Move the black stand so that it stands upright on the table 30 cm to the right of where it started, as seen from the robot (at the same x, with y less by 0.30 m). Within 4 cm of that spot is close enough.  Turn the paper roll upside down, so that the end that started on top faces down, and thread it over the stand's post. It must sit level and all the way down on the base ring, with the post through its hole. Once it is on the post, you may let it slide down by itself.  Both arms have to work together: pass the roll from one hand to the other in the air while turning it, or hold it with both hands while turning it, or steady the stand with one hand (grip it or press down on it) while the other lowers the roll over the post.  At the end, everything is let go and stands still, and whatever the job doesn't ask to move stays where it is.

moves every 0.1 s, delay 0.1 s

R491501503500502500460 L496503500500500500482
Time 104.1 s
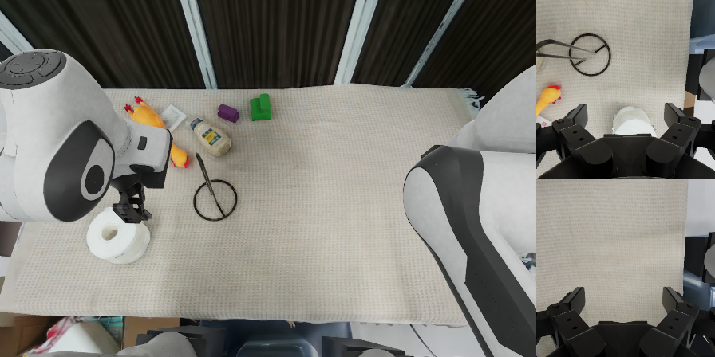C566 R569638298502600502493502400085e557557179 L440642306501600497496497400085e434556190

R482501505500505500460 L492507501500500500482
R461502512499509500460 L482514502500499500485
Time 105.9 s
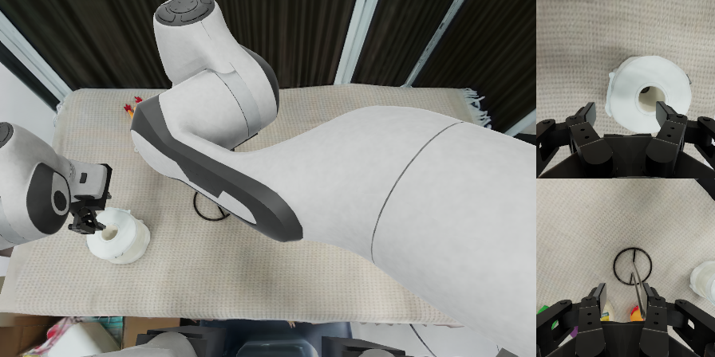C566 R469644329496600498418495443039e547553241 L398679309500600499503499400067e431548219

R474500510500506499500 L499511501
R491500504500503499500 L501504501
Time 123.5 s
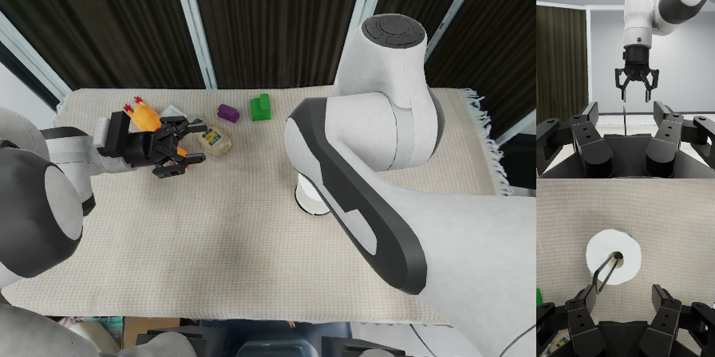C566 R532646327498600503503504400062e551549211 L465638334598483503503500400062e432558264

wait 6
R500497500
R500494500
R500481500
R500471501
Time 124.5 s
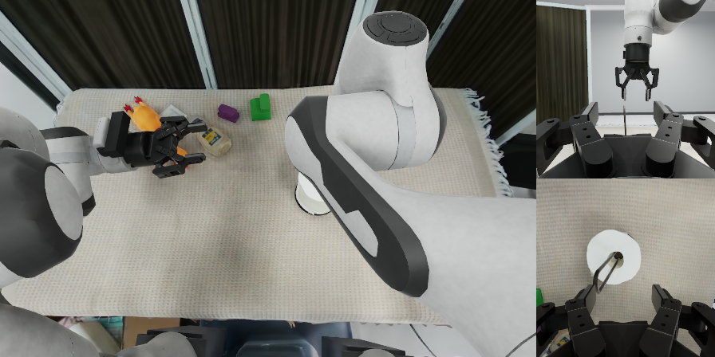C566 R532644327499600504503504400062e551549210 L465638334598483503503500400062e432558264

R500461500
R499460500
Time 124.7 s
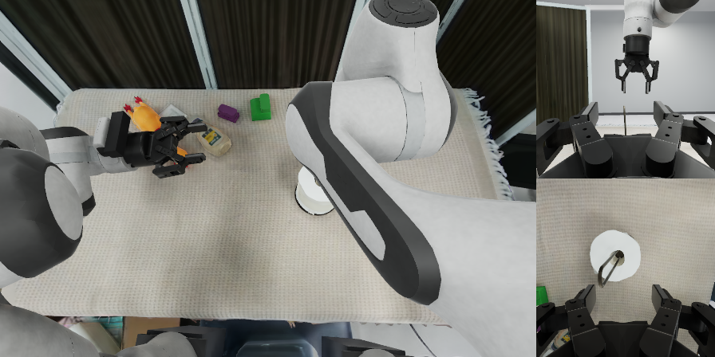C566 R532637327499600504503504400062e551549208 L465638334598483503503500400062e432558264

R500471500
R500481501
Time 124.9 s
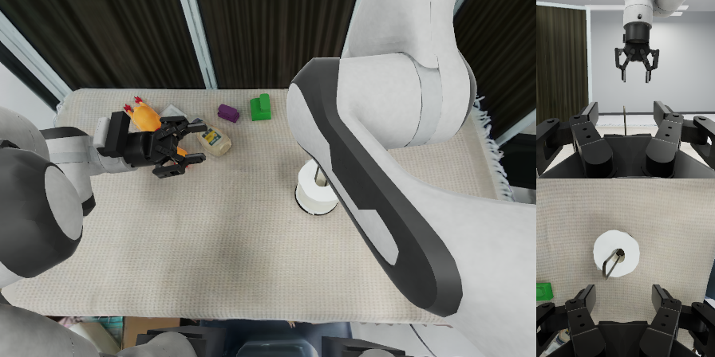C566 R532629327498600504503504400062e551549207 L465638334598483503503500400062e432558264

R501495501
R500498501
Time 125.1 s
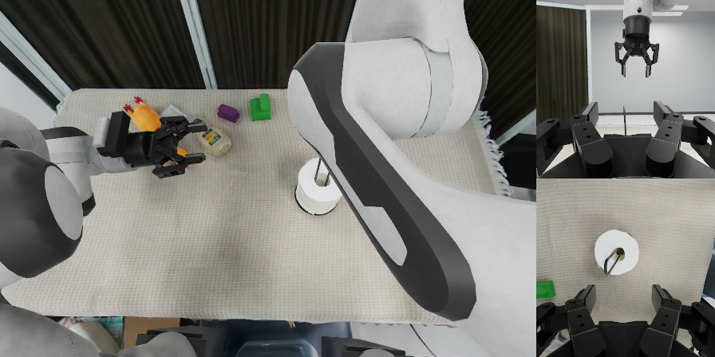C566 R532626327498600504503504400062e551549206 L465638334598483503503500400062e432558264

hold
hold
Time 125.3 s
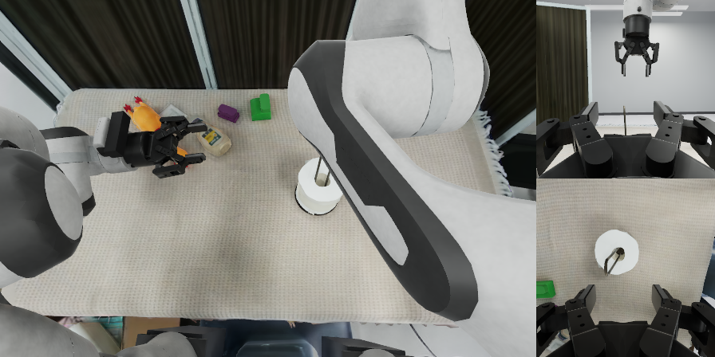C566 R532626327498600504503504400062e551549206 L465638334598483503503500400062e432558264

hold
hold
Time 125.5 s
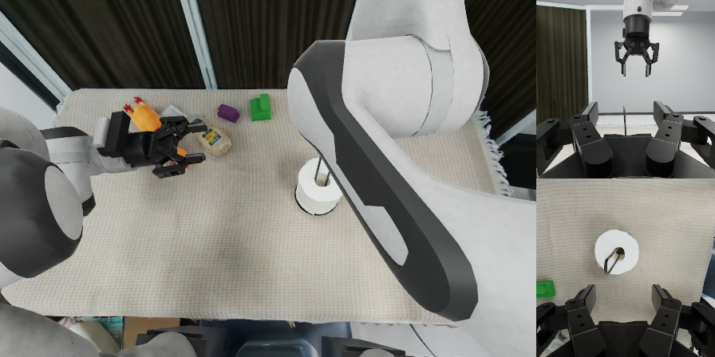C566 R532626327498600504503504400062e551549206 L465638334598483503503500400062e432558264

hold
hold
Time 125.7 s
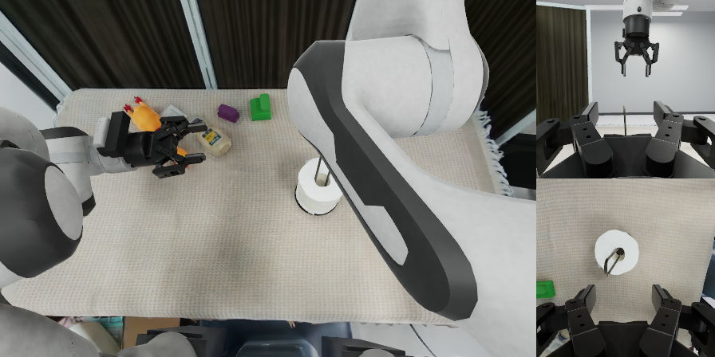C566 R532626327498600503503503400062e551549206 L465638334598483503503500400062e432558264

hold
hold
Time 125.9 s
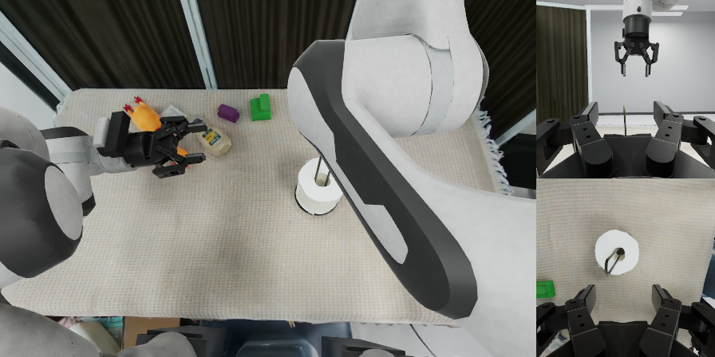C566 R532626327498600503503504400062e551549206 L465638334598483503503500400062e432558264

hold
hold
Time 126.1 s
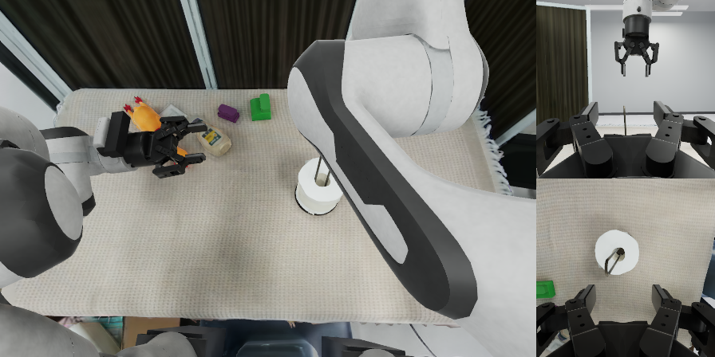C566 R532626327498600503503503400062e551549206 L465638334598483503503500400062e432558264

hold
hold
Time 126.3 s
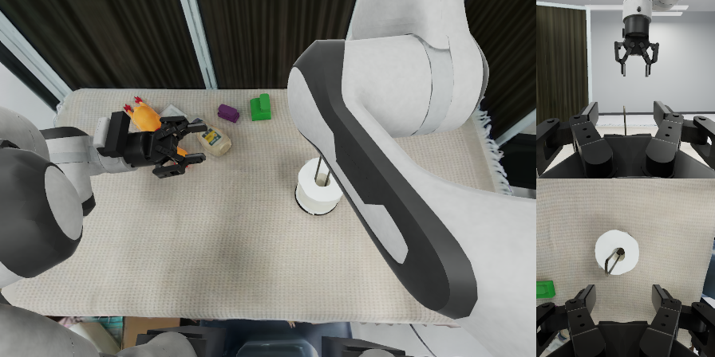C566 R532626327498600503503503400062e551549206 L465638334598483503503500400062e432558264

done
